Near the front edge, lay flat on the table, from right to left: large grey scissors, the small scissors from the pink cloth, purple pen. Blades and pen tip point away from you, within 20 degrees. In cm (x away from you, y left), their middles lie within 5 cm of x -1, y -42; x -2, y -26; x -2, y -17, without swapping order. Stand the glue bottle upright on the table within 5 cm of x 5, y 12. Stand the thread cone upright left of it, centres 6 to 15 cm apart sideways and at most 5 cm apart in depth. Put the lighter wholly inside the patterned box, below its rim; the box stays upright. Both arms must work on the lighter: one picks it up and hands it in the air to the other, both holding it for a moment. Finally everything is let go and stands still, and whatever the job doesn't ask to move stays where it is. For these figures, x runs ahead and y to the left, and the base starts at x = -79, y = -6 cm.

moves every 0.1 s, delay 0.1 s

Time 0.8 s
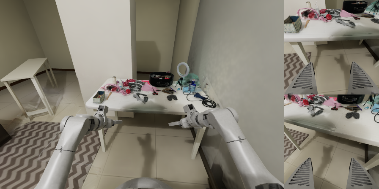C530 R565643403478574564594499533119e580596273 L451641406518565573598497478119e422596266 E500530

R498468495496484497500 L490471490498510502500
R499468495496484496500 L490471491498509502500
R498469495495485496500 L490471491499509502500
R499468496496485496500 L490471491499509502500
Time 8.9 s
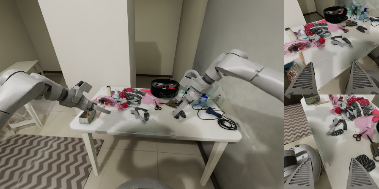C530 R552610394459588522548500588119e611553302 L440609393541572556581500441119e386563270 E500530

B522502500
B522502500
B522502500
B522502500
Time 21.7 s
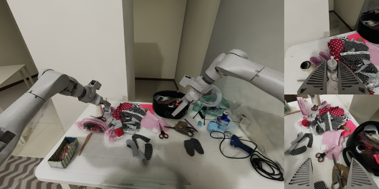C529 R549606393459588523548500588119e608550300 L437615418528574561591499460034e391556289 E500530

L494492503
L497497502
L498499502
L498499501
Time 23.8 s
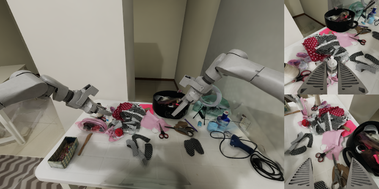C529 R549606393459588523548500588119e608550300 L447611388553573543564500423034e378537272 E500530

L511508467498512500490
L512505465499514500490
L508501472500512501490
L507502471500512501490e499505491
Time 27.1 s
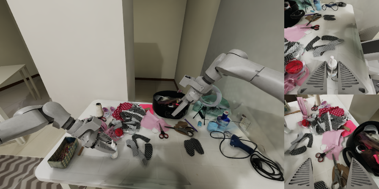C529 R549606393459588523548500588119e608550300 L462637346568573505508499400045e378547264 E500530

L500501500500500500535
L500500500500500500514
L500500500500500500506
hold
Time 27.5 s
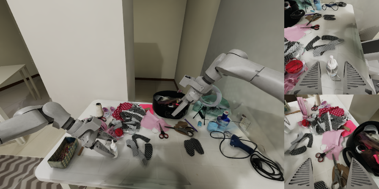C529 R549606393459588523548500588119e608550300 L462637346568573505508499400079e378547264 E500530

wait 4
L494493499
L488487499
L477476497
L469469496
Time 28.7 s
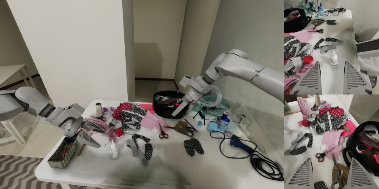C529 R549606393459588523548500588119e608550300 L445618348568573508510501401079e376532260 E500530

L481501515498490497500
L483499523499489497500
L482499530500487497500
L486499526501488498500
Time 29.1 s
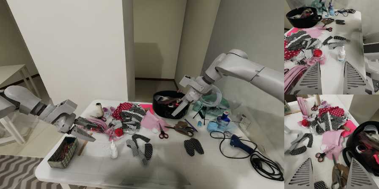C529 R549606393459588523548500588119e608550300 L436617356568571517525500403079e375536258 E500530

L487500527501488498500
L485502529500487497500e501517500
L487500526501488497500e501517500
L487499528502488497500
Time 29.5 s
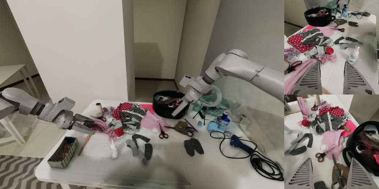C529 R549606393459588523548500588119e608550300 L430618367566569529541500409079e376540258 E500530

L484502530501487497500
L487501526500489497500
L488499527501488497500
L485499531502486497500
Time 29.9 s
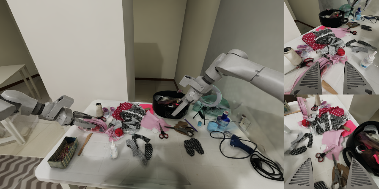C529 R549606393459588523548500588119e608550300 L424619378562567541555500417079e376544259 E500530

L487500525501488498500
L487499526502488498500
L485499531502487498500e505518504
L488500526501489498500e505517505
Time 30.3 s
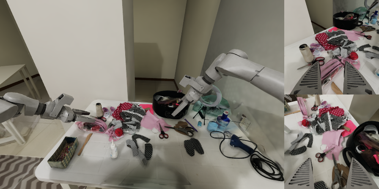C529 R549606393459588523548500588119e608550300 L418620390554564555571500430079e378549260 E500530

L487498528502488497500
L484499530503487498500
L487500525502489498500
L490499521501491498500
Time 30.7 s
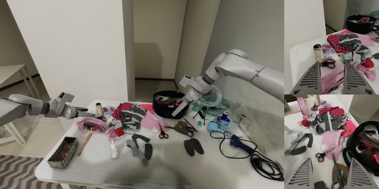C529 R549606393459588523548500588119e608550300 L412619400547561564580500441079e379554262 E500530

L491500519501492498500
L493500516501493499500
L495501512501494499500
L497501509501496499500
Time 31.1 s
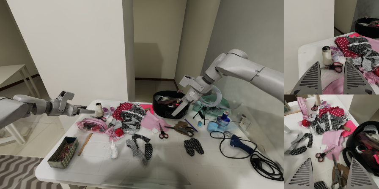C529 R549606393459588523548500588119e608550300 L408620408540559570587500450079e381557264 E500530

L499500506
L498499505500498499500
L498500505500497499500
L497501505
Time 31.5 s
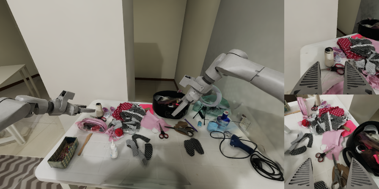C529 R549606393459588523548500588119e608550300 L407620410538558572588500453079e382558265 E500530

L498500505500498500500
L498500506500498500500
L499500505500498500500
L499500503
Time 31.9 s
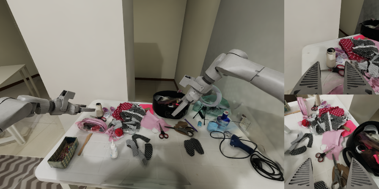C529 R549606393459588523548500588119e608550300 L406620412536558573590500456079e382559266 E500530

hold
hold
hold
L502504506
L505509512
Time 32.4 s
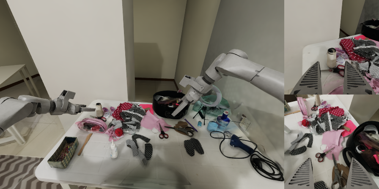C529 R549606393459588523548500588119e608550300 L407621413535559573590500457079e383560268 E500530

L509514521
L511515527
L509509523
L508505521
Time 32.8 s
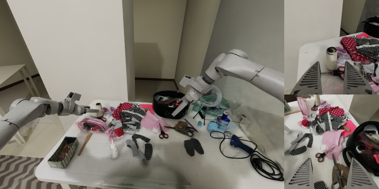C529 R549606393459588523548500588119e608550300 L410627420535559573590500457079e386562274 E500530

L508508518
L508507516
L507505513
L505503510
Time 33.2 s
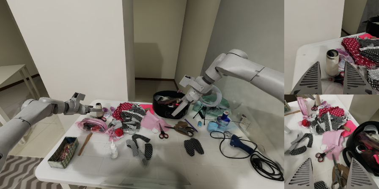C529 R549606393459588523548500588119e608550300 L412631427535559573590500457079e390563281 E500530

L505503508
L504503507
L504503505
L503502505
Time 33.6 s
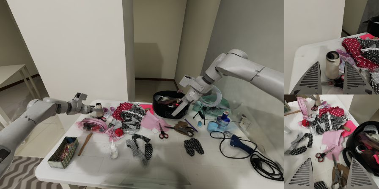C529 R549606393459588523548500588119e608550300 L414633429535558573590500457079e392563284 E500530

L503502505
L504502505
L504502504
L503502502
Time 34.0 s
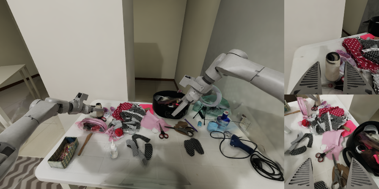C529 R549606393459588523548500588119e608550300 L414634431535558573590500457079e393563286 E500530

hold
hold
hold
L501500500501500499460
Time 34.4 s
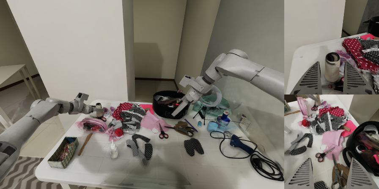C529 R549606393459588523548500588119e608550300 L415634431535558573590500457079e393563286 E500530

L501500500501500499460
L500501500500500500471
L499500500500500500487
L500500500500500500488
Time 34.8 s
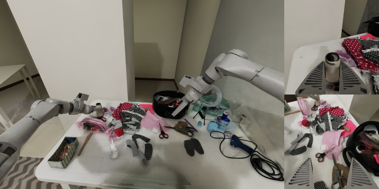C529 R549606393459588523548500588119e608550300 L415634431535558574590500457046e393563286 E500530

L500500500500500500488
L500491500
L500482500
L499466500
L498456500
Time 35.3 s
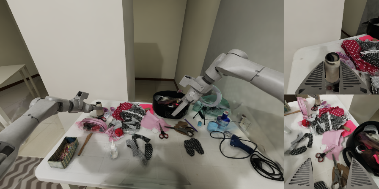C529 R549606393459588523548500588119e608550300 L416628431536558573590499456046e392562285 E500530

L497451501
L498450501
L498460501
L499469501
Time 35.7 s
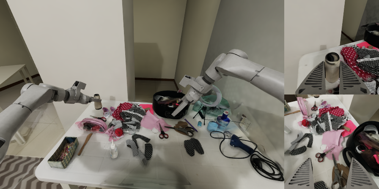C529 R549606393459588523548500588119e608550300 L415612431535558573590500457046e389558284 E500530

L499484500
L499492501
L500498500
L500498500
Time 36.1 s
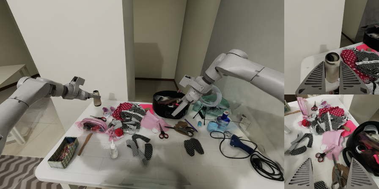C529 R549606393459588523548500588119e608550300 L415607431535558574590500457046e388555284 E500530

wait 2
L501499492500501499490
L503499484500502499490
L506503473500504500490
L508504465499505501490
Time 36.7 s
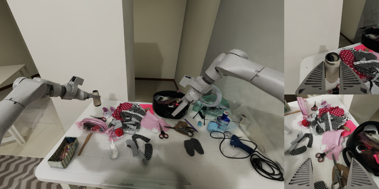C529 R549606393459588523548500588119e608550300 L416605427538557573589499455046e386556281 E500530

L506506470499504501490
L506507470499504501490
L508506466499505500490
L507506472499504500490
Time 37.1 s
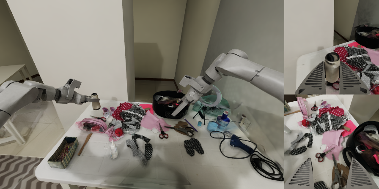C529 R549606393459588523548500588119e608550300 L419605414542557571586499449046e382557270 E500530

L508507470499504501490
L509503466500505501490
L508506473499505500490
L508508472499505500490
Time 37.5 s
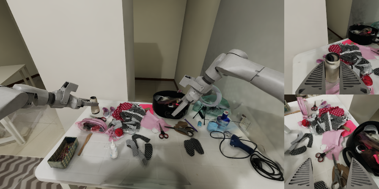C529 R549606393459588523548500588119e608550300 L421605404545557568583500445046e380556261 E500530

L508502468500505500490
L508505474499504500490
L509508472499504500490
L509503467500505500490
